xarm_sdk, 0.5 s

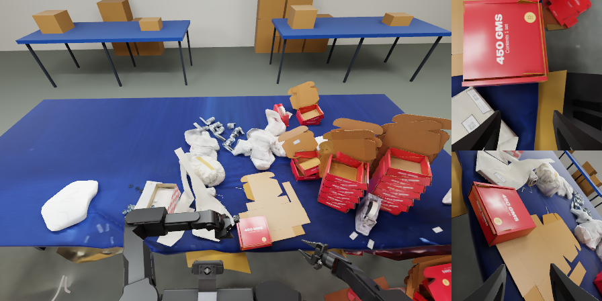R 256 -396 188, 63 69 -35, 72 -35 60, 41. L 338 -75 158, 2 -55 -83, -100 -6 2, 49. Camera -82 -64 1146, 70 1 -71, -1 -100 -2
right.set_servo_cartesian([255.9, -396.4, 187.7, 120.1, -45.9, 114.9])
right.set_gripper_position(349)
left.set_servo_cartesian([337.5, -75.1, 157.5, 178.8, -33.6, -85.7])
left.set_gripper_position(417)

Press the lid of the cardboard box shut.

right.set_servo_cartesian([255.8, -396.3, 187.7, 120.1, -46.0, 114.8])
right.set_gripper_position(353)
left.set_servo_cartesian([337.5, -80.1, 168.2, 179.8, -34.6, -86.9])
left.set_gripper_position(427)
